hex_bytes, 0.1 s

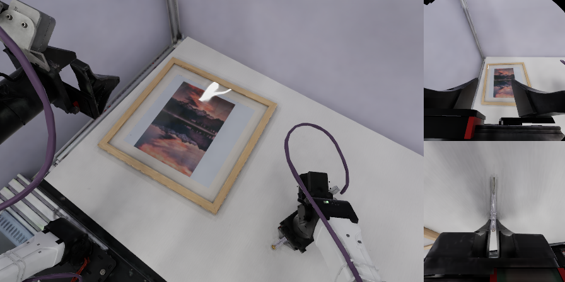R 196 742 96, 9 99 5, 56 -1 -83, 12. L -203 347 315, 45 16 88, 88 10 -47, 88. Camera 756, 0 89 45, 100 0 0

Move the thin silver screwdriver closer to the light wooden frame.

8127E3718828800800FFF800800800800800800000
